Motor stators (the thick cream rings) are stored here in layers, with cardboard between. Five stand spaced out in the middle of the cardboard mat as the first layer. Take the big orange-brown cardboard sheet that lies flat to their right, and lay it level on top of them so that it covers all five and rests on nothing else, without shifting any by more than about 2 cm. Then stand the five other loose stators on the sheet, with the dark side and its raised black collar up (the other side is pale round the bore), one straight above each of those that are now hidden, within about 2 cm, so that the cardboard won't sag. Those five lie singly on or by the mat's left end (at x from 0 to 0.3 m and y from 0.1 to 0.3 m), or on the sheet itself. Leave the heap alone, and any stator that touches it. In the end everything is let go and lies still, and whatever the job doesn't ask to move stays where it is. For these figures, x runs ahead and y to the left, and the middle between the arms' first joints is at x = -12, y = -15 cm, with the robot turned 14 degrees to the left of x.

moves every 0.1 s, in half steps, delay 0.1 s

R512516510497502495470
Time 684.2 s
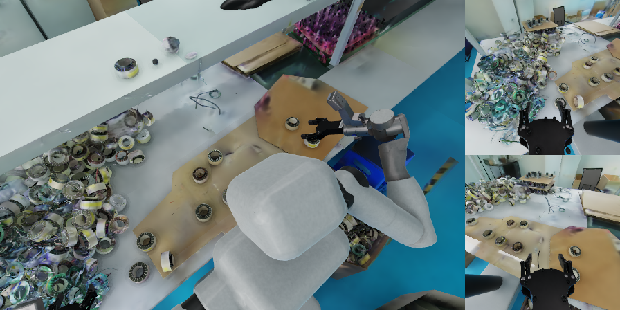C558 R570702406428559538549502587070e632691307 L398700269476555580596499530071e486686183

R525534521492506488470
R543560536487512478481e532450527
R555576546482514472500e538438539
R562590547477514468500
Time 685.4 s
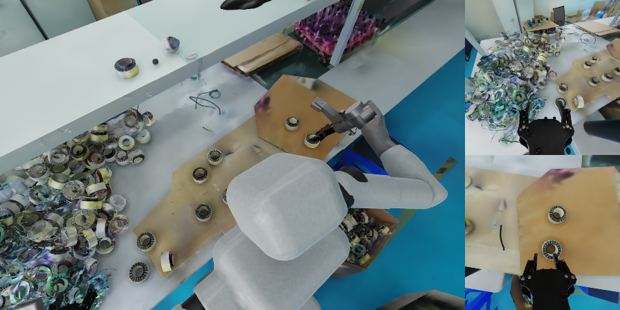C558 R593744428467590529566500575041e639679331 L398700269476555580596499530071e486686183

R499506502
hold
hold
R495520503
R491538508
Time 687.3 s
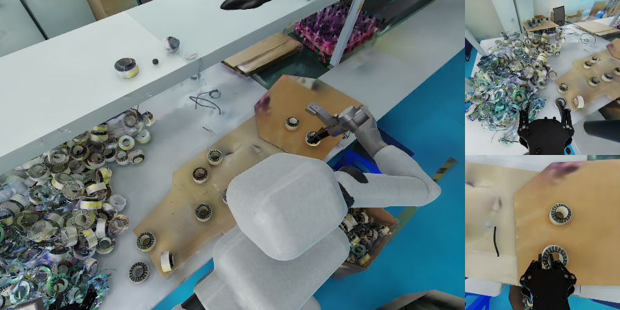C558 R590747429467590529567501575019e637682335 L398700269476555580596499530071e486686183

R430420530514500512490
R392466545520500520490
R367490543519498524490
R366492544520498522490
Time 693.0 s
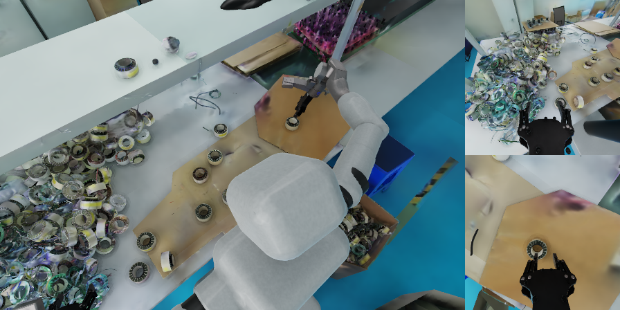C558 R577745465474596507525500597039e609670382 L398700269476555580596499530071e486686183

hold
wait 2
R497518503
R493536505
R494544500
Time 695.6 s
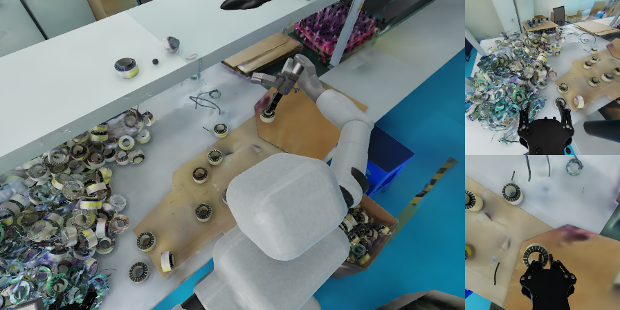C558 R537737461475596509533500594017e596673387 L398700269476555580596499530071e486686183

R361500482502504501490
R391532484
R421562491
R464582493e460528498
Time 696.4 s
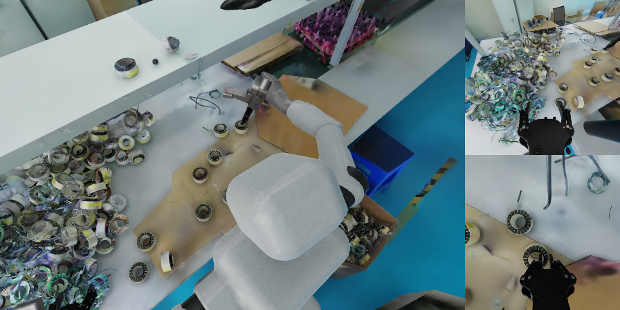C558 R513756458475596510534499594017e580682389 L398700269476555580596499530071e486686183

R498506499
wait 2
R497498500
R497498500
R499498502
hold
R499498502500502500524
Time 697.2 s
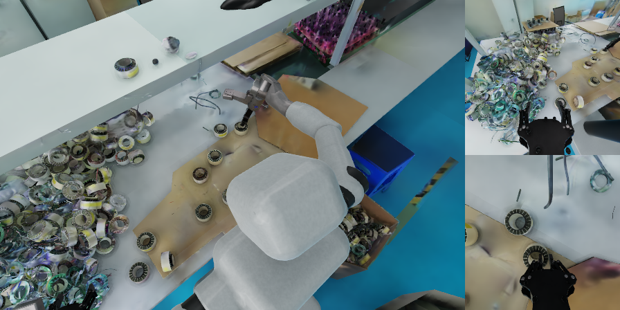C558 R513757458474596510534499594017e579682389 L398700269476555580596499530071e486686183

R499498502500502500524
R503468500500500500519
R508440496
R515420513506512505500
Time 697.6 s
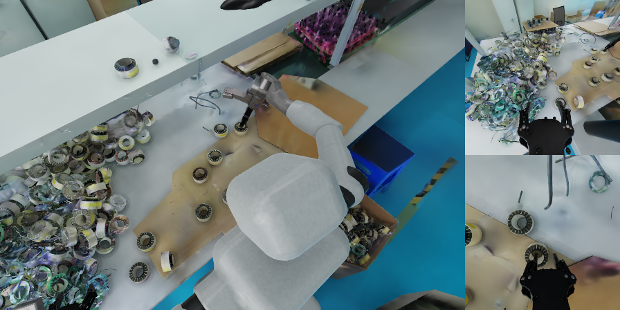C558 R513751458474596509535500594039e581681389 L398700269476555580596499530071e486686183

R521416525511522509500
R521452541517534514467
R516490553521544518467
R518516547519548521479
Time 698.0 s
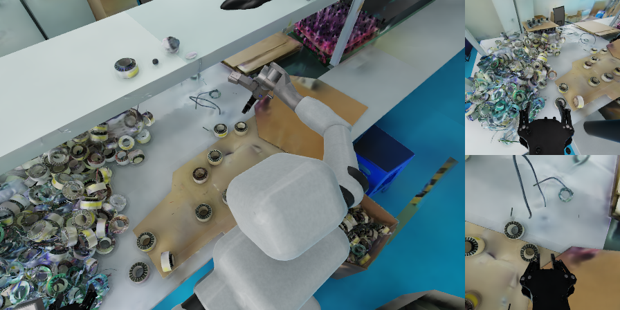C558 R517739468470591529557493582009e586685386 L398700269476555580596499530071e486686183

R515520544518548523500
R515524547519552524500
R514524548521554525500
R511536549521554528500
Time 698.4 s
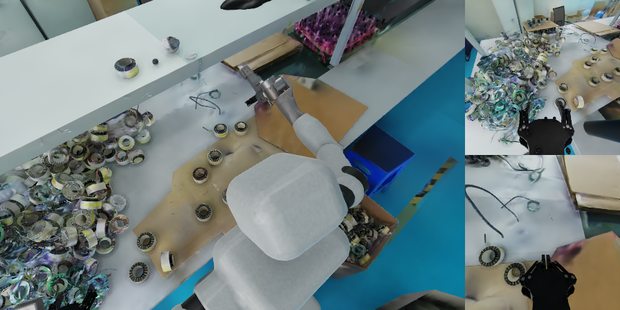C558 R521740480472578556584492553003e581701377 L398700269476555580596499530071e486686183

R513548550521554525500
R510572529511536517500
R503586513504520511500
R507576504500510503500
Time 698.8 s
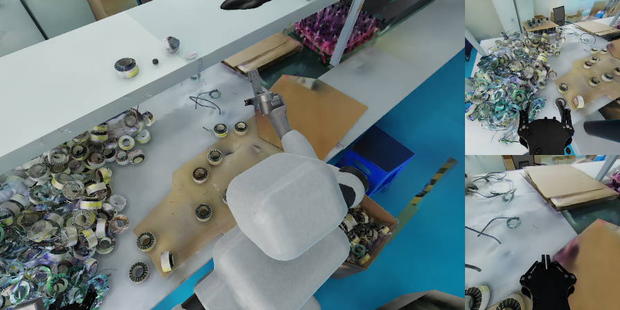C558 R523751489479566572596500527003e571711369 L398700269476555580596499530071e486686183

R503564497
R501536496
R501516496
hold
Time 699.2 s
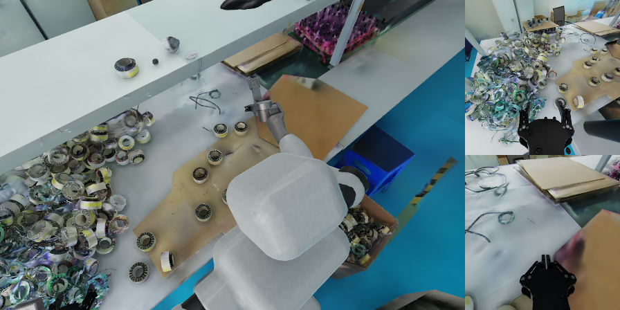C558 R523758489480567572597501526003e569711368 L398700269476555580596499530071e486686183

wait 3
R501506498
R501508498
R501508498
R500508497
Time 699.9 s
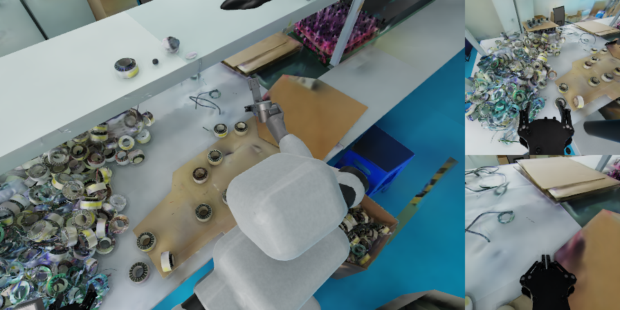C558 R523759489480567572597500526003e569711368 L398700269476555580596499530071e486686183

R498508499
R498508499
R498506499
R500506500
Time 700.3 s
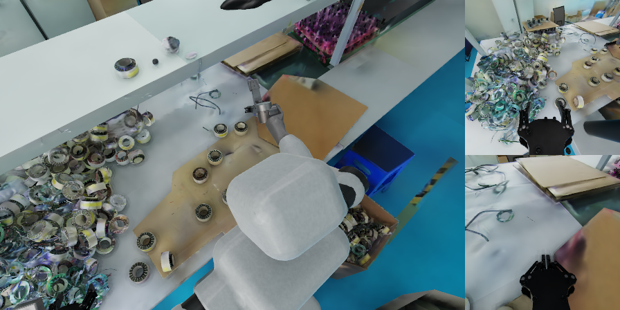C558 R523761489481567572597500526003e569711368 L398700269476555580596499530071e486686183

R498508499
R498506499
R498504499
R500506500
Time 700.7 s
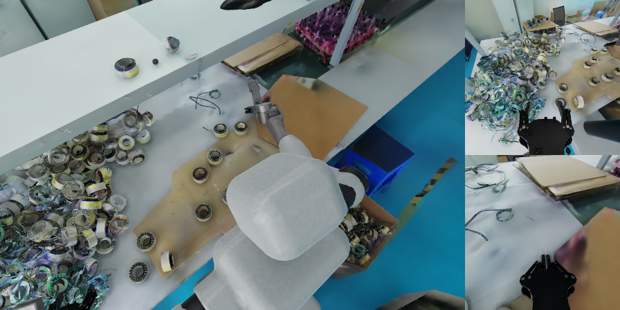C558 R523762489481567572597500526003e569712368 L398700269476555580596499530071e486686183

R500508500
R498508499
R497504500
R498504499
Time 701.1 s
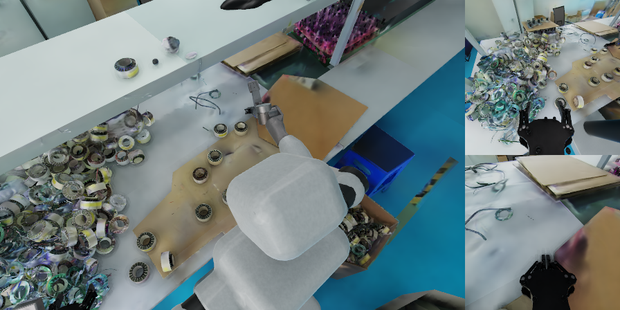C558 R523763489481567572597500526003e569711368 L398700269476555580596499530071e486686183

R498508499
R498510499
R500512497
R500500500500500500500
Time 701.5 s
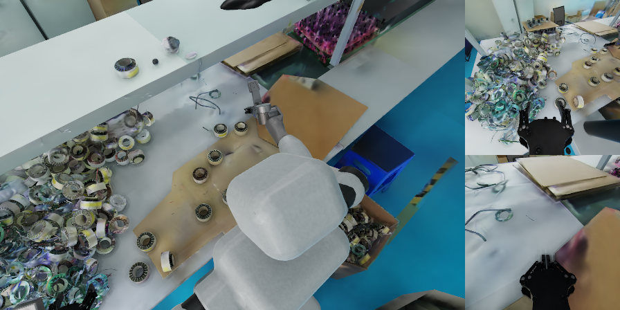C558 R523763490480566573597500526002e569711368 L398700269476555580596499530071e486686183

hold
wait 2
R520502501
R541504501
R561504502
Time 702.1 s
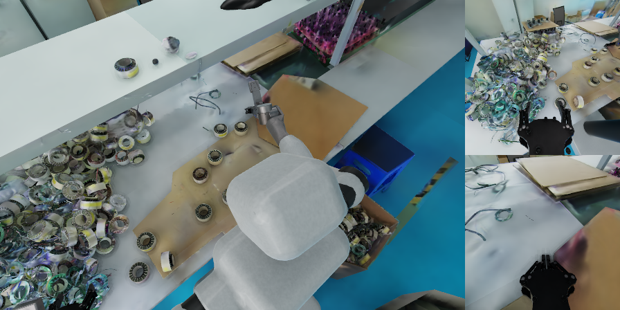C558 R526763490480566573596500526002e571712368 L398700269476555580596499530071e486686183

R567504501
R570504501
R570504501
R568504500
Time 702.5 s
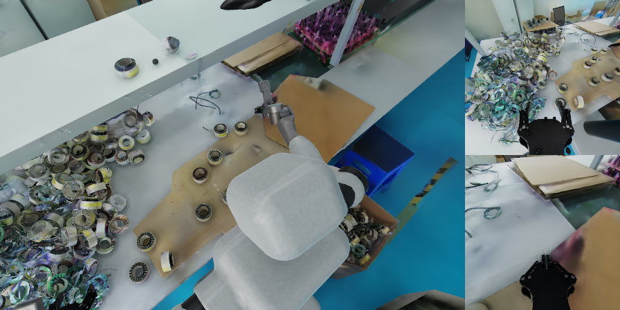C558 R538763490480566573596501527002e579712366 L398700269476555580596499530071e486686183

R570504501
R570504501
R570504501
R561502502
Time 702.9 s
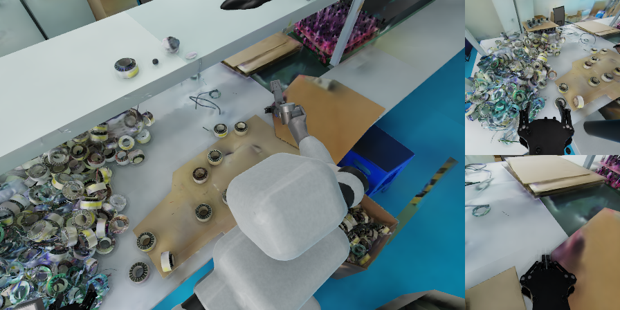C558 R551763490480566573596501527002e586711365 L398700269476555580596499530071e486686183

R554502501
R533502499
R514504499
hold
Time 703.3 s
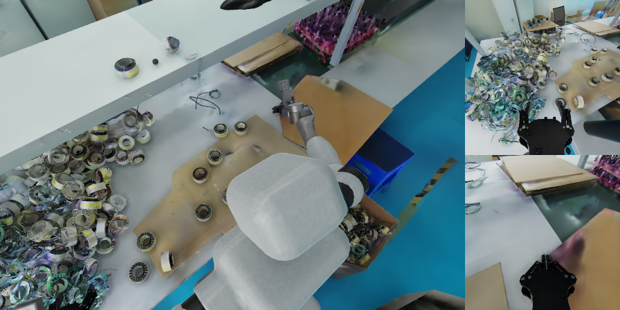C558 R558763491480566573597500526002e590711365 L398700269476555580596499530071e486686183

hold
R498476499
R494450498
R508426491505514522538
R525422479505526544538
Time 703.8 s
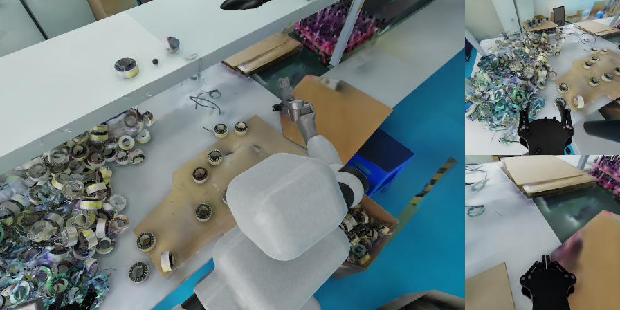C558 R557754490479564574597506523014e591712362 L398700269476555580596499530071e486686183

R546448463502532551525
R553464461503536555507
R561476455504536558500
R565478450504534558500
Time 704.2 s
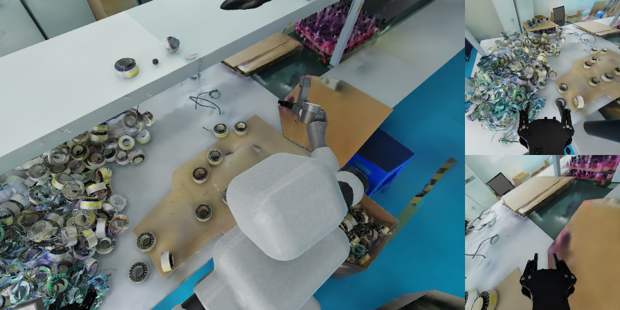C558 R567745482473553580590544501039e587720349 L398700269476555580596499530071e486686183

R581478440504534558500
R589478434504532558500
R604486423505526554500
R608490415507520548500
